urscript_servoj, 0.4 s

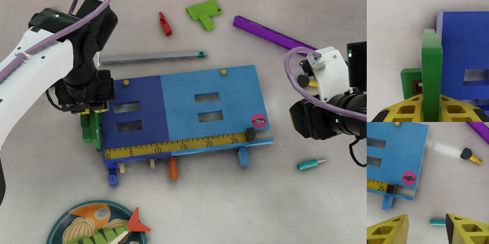R joints 8 76 66 -50 -7 -11, 324 -247 178, 47 18 -87, 34 -94 -1, 34. L joints -24 122 103 -70 2 -30, 383 133 73, 0 -3 -100, 11 -99 3, 10. Camera 3 2 859, 40 -5 -91, -3 -100 4
servoj([0.1318, 1.3313, 1.1532, -0.8812, -0.1177, -0.1885]) # right
rq_move(163) # right
servoj([-0.4117, 2.1361, 1.8048, -1.2134, 0.0281, -0.5302]) # left
rq_move(228) # left

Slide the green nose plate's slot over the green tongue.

rq_move(162) # right
servoj([-0.4379, 2.1643, 1.8501, -1.2430, 0.0129, -0.5611]) # left
rq_move(255) # left
